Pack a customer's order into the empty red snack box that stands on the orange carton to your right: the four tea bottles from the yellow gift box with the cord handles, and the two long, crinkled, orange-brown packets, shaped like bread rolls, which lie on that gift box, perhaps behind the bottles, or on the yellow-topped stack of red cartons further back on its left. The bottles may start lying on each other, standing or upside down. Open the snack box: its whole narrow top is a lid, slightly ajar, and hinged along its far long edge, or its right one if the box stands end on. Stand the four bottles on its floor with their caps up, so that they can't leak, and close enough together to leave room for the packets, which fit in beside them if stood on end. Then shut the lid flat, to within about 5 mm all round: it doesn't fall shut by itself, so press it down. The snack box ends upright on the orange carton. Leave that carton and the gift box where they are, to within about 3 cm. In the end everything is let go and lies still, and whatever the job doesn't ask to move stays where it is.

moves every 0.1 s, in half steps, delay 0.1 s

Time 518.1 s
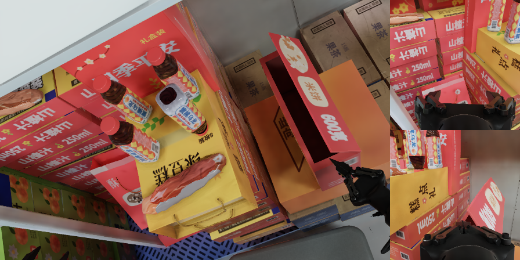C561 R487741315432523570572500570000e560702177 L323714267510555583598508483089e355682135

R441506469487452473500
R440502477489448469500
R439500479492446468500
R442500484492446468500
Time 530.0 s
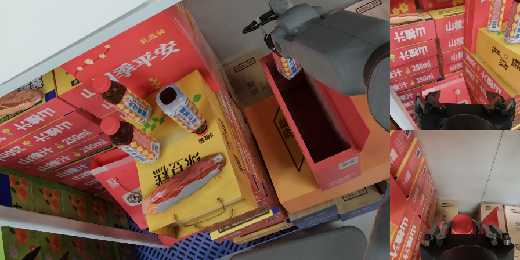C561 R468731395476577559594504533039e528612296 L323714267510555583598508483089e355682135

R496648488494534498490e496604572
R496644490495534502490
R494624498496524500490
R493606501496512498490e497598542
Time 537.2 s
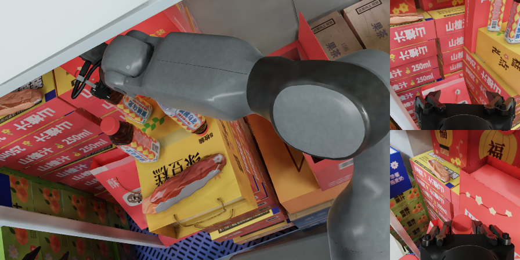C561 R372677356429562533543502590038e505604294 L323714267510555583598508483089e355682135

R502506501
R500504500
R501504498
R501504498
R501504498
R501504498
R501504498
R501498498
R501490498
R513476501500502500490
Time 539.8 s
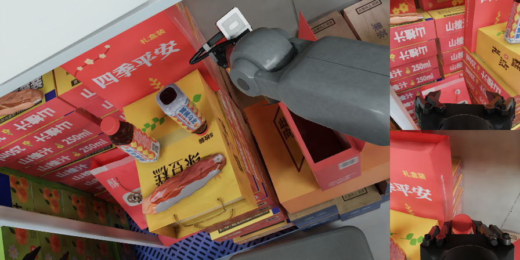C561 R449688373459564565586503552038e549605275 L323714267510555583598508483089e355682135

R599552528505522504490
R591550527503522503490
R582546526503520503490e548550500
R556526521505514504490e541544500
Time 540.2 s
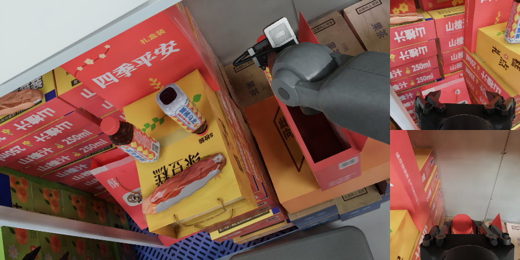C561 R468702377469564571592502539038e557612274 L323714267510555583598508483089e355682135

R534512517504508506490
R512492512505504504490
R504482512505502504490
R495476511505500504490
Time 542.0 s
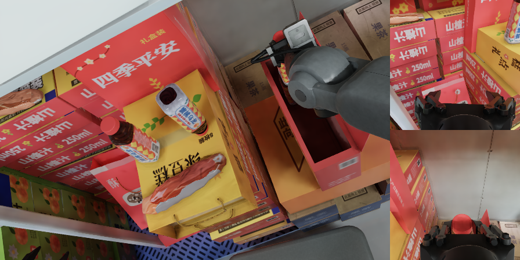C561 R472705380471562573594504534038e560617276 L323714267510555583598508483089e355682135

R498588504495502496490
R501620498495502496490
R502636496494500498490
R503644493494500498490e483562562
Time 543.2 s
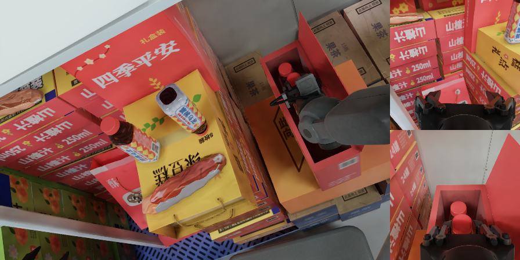C561 R471764383473564572594503533038e546642303 L323714267510555583598508483089e355682135

R501526498
R499512497498498499514
R499506497498498499510
R501502498500500500509
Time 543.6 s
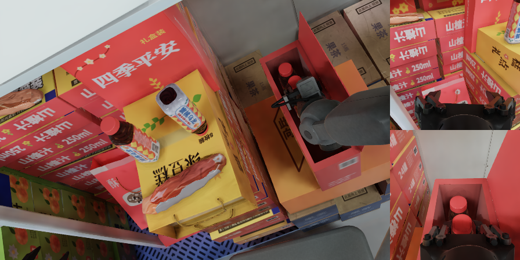C561 R471766384473564572594503533046e546644304 L323714267510555583598508483089e355682135

R503508493
R503512488
R504512491
R503508493
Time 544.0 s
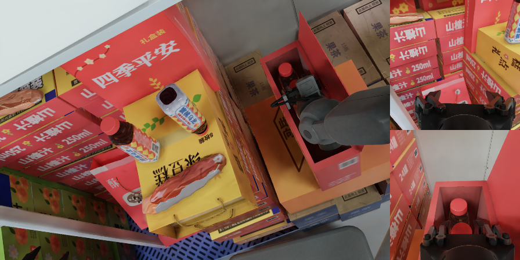C561 R471766384473564572594503533047e546644304 L323714267510555583598508483089e355682135

R502504496
hold
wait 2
R502492496
R502480496
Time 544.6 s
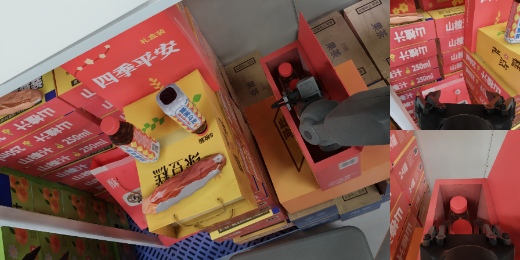C561 R471767383473564572594503533047e546643303 L323714267510555583598508483089e355682135

R500452494
R499430493500498500500
R484406491502492501509
R473390493504488502509
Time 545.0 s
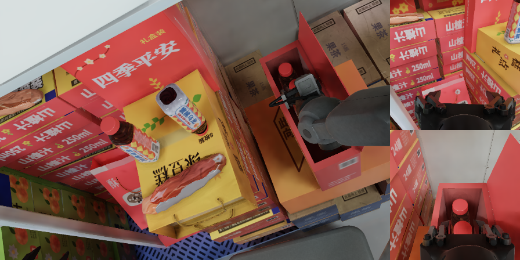C561 R470756380472566570593502536049e550638299 L323714267510555583598508483089e355682135

R456378492502482501507e537458453
R444372494502478501500e533462453
R436362497505476504500
R435366495503474503500
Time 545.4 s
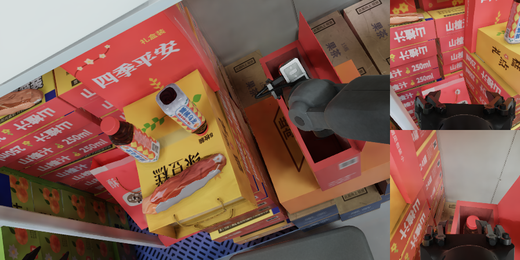C561 R460734376462567564587502550055e555629291 L323714267510555583598508483089e355682135

R437366495504476502500
R438364498504476502500
R435364495504474502500
R436364497504476502500
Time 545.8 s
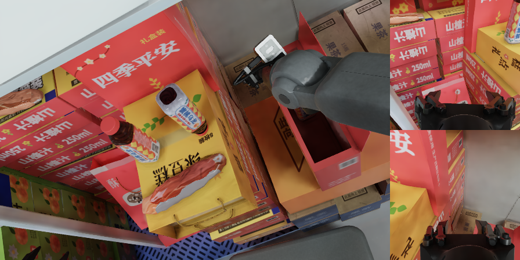C561 R448711372450567555576503565055e555621286 L323714267510555583598508483089e355682135

R435368495504476500500
R433370494504476500500
R431378489504474500500
R427384487504472500500
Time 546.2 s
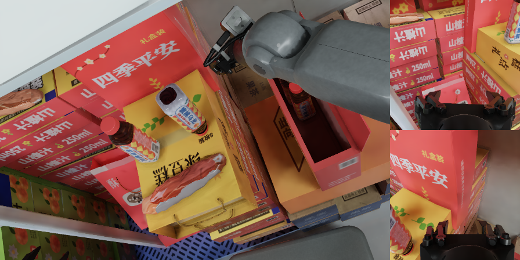C561 R436688369442568545563503578055e549612283 L323714267510555583598508483089e355682135

R418400479503468499500e434438492
R409410473503466499500e421436493
R406432465504464495500
R399448456503464497500
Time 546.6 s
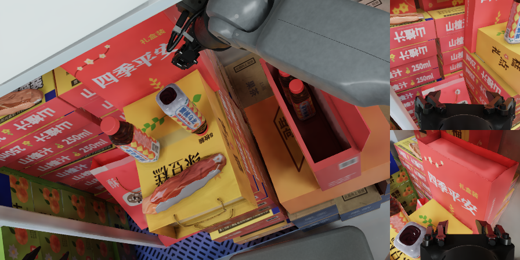C561 R419671362433568529542503591055e537603283 L323714267510555583598508483089e355682135

R397470440501464498500e422468506
R401484430501464498500e418466498
R417502420502468496500
R423508409503470499500
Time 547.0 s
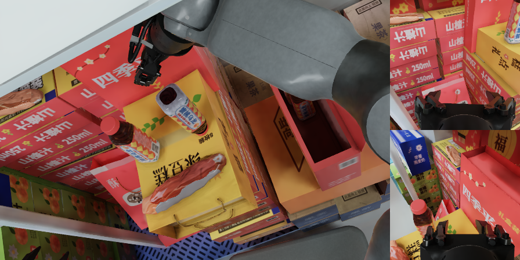C561 R401667348428568512519503598055e525598284 L323714267510555583598508483089e355682135

R434516403501474498500
R445522403501478498500e465480485
R463518428500484500500e471478481
R479514452501490498500
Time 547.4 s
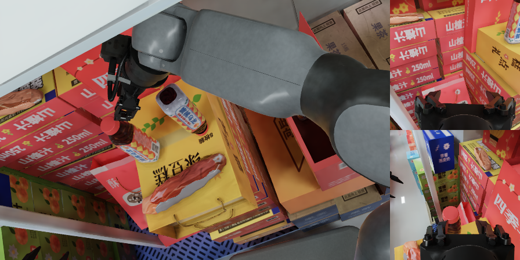C561 R390670330427568501503503600055e519596283 L323714267510555583598508483089e355682135

R491504481
R495498491
R498496499
R498496499
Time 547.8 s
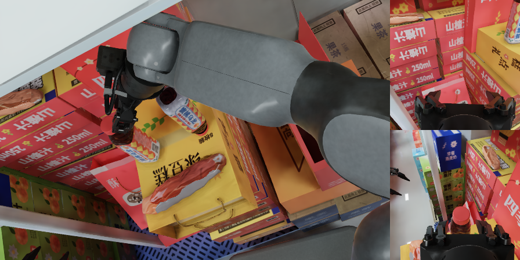C561 R389671328427569500502502600055e517595282 L323714267510555583598508483089e355682135

R498496499
R498496499
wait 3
R489508500
R480516500
R470532498
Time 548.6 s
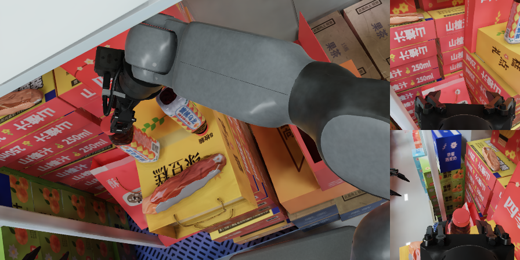C561 R387672328427568500502502600055e515595282 L323714267510555583598508483089e355682135

R464540498
R471536497
R479526498
R489512500500500500460
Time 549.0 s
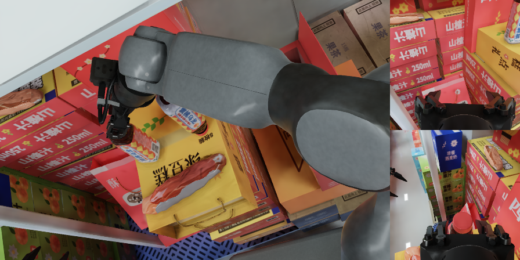C561 R382678328427568500502502600055e511596285 L323714267510555583598508483089e355682135

R496506498500500500460
R498504499500500500460
R501504498498500499463
R501504498498500499463
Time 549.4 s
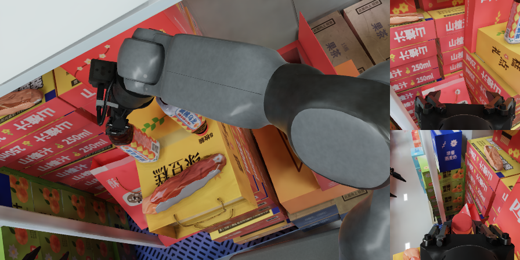C561 R381678328427568500502501600038e510596285 L323714267510555583598508483089e355682135

R501504498500500500463
R501504498
R501504498
R503504499
R503504499
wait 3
R500496500 L511498509503504499495
R500490500 L523496518503506497495
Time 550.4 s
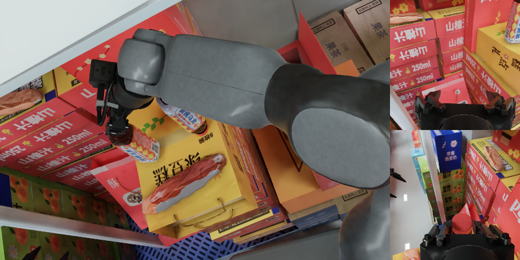C561 R381678328427568500502501600038e510596285 L323714267510555583598508482089e354681135

R503474508 L553492539509514493500e475472509
R505458515500502500490 L575488555513522490500e463466517
R510452550501508503490 L593494563513526490500
R513448577504512506490 L598490571515528489500
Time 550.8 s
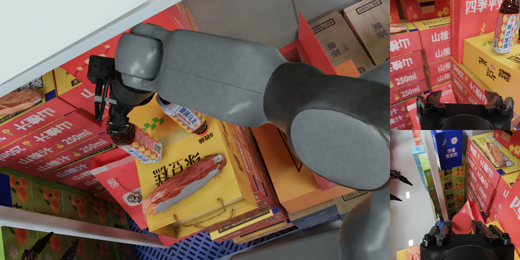C561 R383675330428570500503504600038e510596285 L335712278524547585595505470085e347679140

R530462604505518504490 L607486575516530487500
R544470614503522503490 L603486576516530487500e431492562
R563474613503526503490 L603486576518530488500e427488571
R576474603502528505490 L599488574516528487500
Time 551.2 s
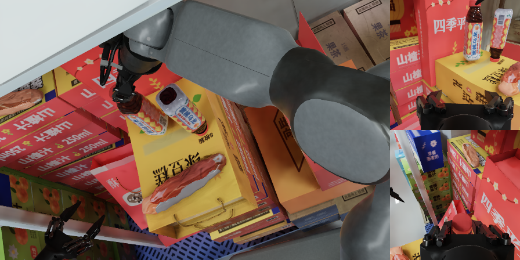C561 R391672349429570510517502599038e513597286 L356709294546533583587502451085e334678152

R594476585502532505490 L597488573516528487500
R606474573503532503490 L597488573516528487500
R616476555503532503490 L595490572516528487500
R618478549504534506490e558478444 L595492572515528489500
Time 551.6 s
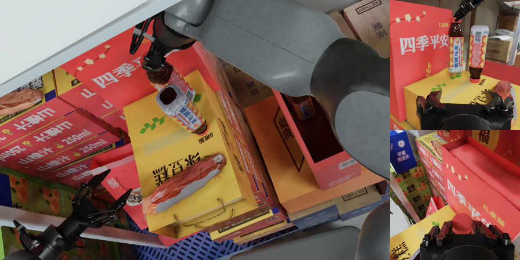C561 R412673363434570526538502592038e523597282 L377706310565517574575502434085e320672175

R621490538505534504490e555476436 L595494574514526488500
R625498533506536502490 L594494576515526489500
R619516517504536502490 L584498568513526490500
R612528508505536504490 L574500561512522492500
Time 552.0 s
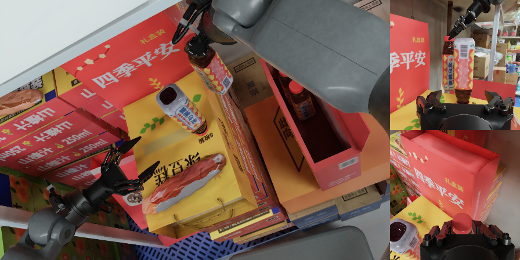C561 R436677369442570542560501580038e534594272 L397703326579502561561504421085e312662205

R606544495505538504490e545492443 L549502544509514495500
R607552488504538502490e539494447 L531502530505510498500
R607558482503538499490 L510500517
R604560485504538502490 L503500508
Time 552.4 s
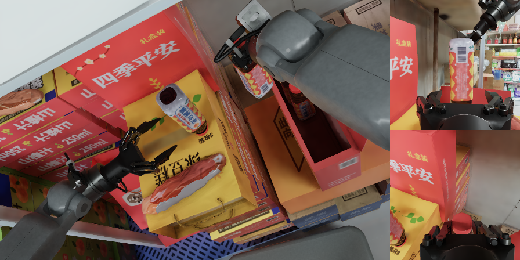C561 R458691367457570557580500560038e543594264 L405703333584497554554507416085e312659222

R596558484504536502490
R590554486504534502490
R561534493504524502490e535522493
R540518497504516502490e531522498
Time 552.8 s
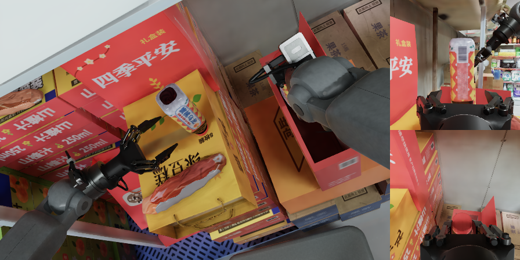C561 R476704364472570566591498541038e549596260 L404703333584497554554507416085e312658223

R513498505505506504490
R503490508
R499482513
R499482513
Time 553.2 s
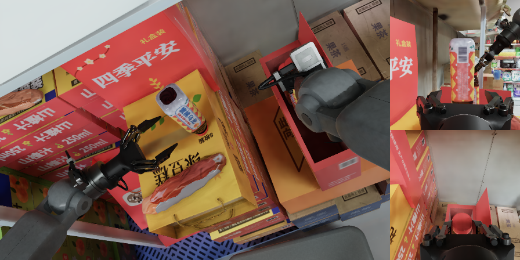C561 R477706363473569567592499539038e552599261 L404703333584497554554507416085e312658223

R499482513
R498486510
R499490508
R498494504
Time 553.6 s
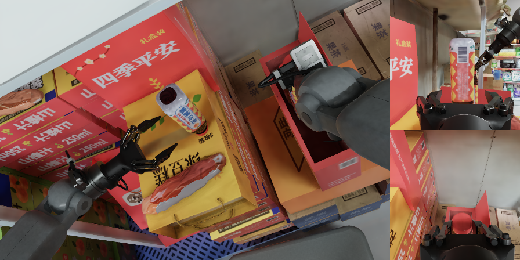C561 R477704364472568568592499538038e552599260 L404703333584497554554507416085e312658223

R499496502
hold
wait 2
R501514503500502500490 L510500506
R501526503500504500490 L521500513
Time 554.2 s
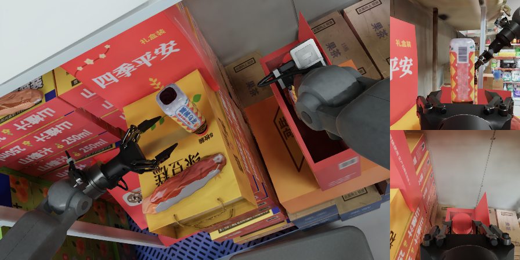C561 R477704365473567569593499538038e552599262 L405703333584497555555507417085e313658225

R502564501498504499490 L540498523
R501594498496504498490 L551498532
R500624494494504498490 L555498529
R498638490e494562593 L549502527
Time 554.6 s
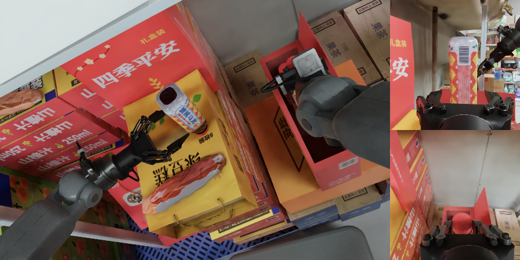C561 R477718367475566571594499534038e550604272 L414703339584497554554507416085e315658233

R499646487494498500490e497574594 L535502521
R499648487493500501490 L522500514
R502642490 L508500508498498499460e500512504
R501640492 L504500502498500499460e499512497
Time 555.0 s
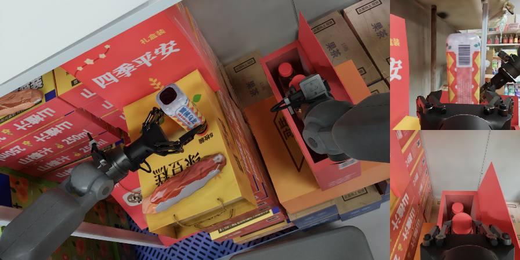C561 R477743367475567570594500534038e547617289 L420703342584497555555507417075e316658238

R500624494e481584570 L501502498500500500460
R499608497e488580556 L501502498500500500460
R496580500 L501502498500500500460
R498564499 L499502497500500500460
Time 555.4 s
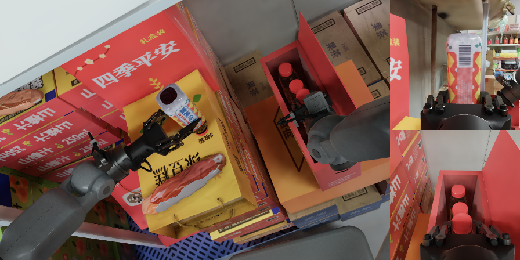C561 R477763368475568569594500534038e543629300 L420703342584497555555506416057e316659238

R496540498 L499502497
R497526497 L501500498
R496512494500498500514 L501492498
R495506496500498500510 L500486500
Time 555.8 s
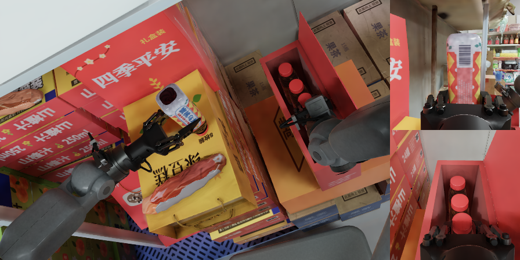C561 R477768369475568569594500534038e541633303 L419703342584497555555506417056e316659238

R498504495498498499509 L500480500
R502510490 L502474501
R504510491 L502476501
R504510491 L502480501
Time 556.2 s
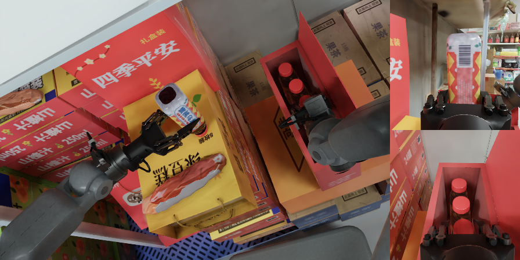C561 R476767369474567570594500535047e541634303 L419701342584498555555506416056e316658237

R504510491 L502484501
R501508492 L502484501
R500506494 L502486501
R500502496 L501492503
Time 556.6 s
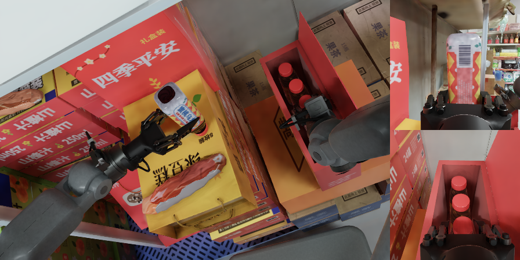C561 R476768368475568569594500535047e541634303 L419700342584498555555506416056e316658237

L500496500
L500498500
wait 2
R500488500 L500494500502500501490
R501478498 L502488501504500502490
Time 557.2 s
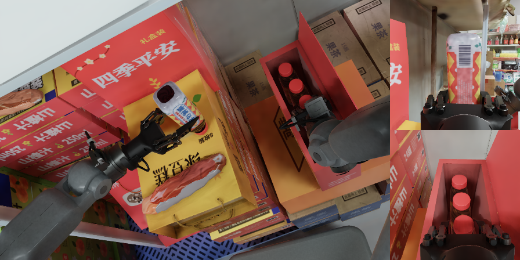C561 R476768367475569568594499535047e541632302 L420699342584497555555507416056e316658237

R502448494 L504482500517502507490
R505428489500498500500 L505480498527502513490
R502400486501488498509 L510484498539502521490
R501386481499480497509e563434411 L513488495550504525490
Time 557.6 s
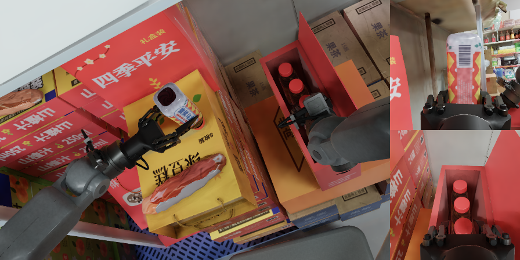C561 R477757364473570566592499539049e546624294 L420695342585495553552528419056e316657237

R498370478498472495507e570432390 L516496494554506527490
R496362474498466495500 L515500495556504528490e498524504
R495354476498462495500 L513500499558504527490e497532501
R497356475497460492500 L511496500559504525490
